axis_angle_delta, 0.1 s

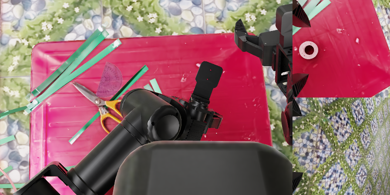R 483 -227 224, 82 12 -56, 17 -99 4, 94. L 314 -89 51, 31 -15 -94, -42 -91 1, 85. Camera 95 42 1142, 23 -1 -97, -5 -100 0

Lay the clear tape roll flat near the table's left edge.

left position: 0.0 -0.2 -2.7; rotation: 0.66 0.12 -0.74 0.6; gripper: 6.4
